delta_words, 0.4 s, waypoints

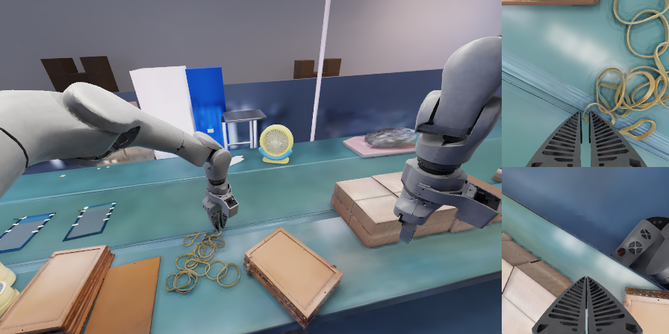R 369 427 350, 18 97 14, -74 22 -64, 0. L -151 601 580, -10 99 11, -76 -1 -65, 13. Base. Camera 632, -2 50 87, 100 4 0

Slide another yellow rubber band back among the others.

R right 0 tipaway 0 L right 1 down 6 near 1 tipaway 0 open 1 B500500500
